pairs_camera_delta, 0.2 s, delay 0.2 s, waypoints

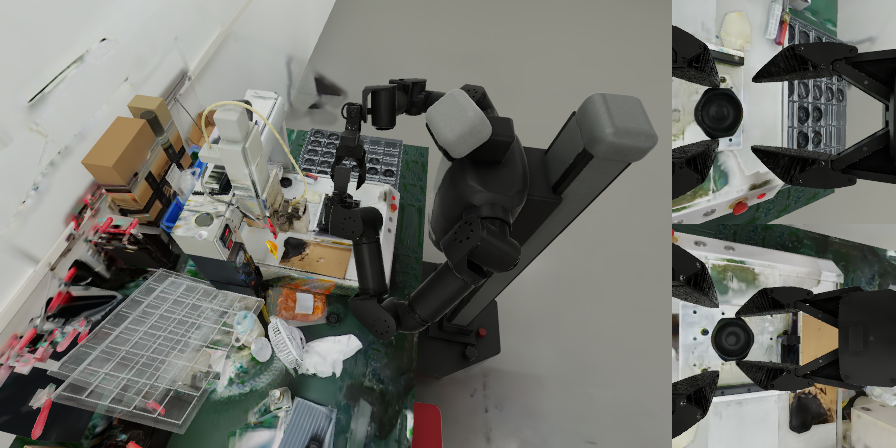R 38 -127 1185, -9 88 47, -98 -15 10, 63. L 32 -81 1191, 14 -23 96, 98 15 -11, 52. Camera 1201, 0 -56 -83

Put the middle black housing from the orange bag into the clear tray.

R: position x=-1 y=+4 z=+2 rotation rx=+0.1 ry=-0.1 rz=+0.0 grip=+1 | L: position x=+0 y=+0 z=+0 rotation rx=+0.0 ry=+0.1 rz=+0.1 grip=-12
